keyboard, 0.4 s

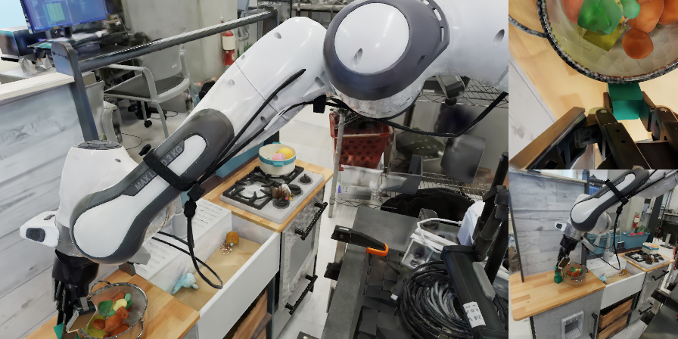R -331 560 411, -27 93 -24, 66 0 -75, 29. Camera 635, 0 50 87, 100 0 0

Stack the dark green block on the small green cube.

> f14 x24
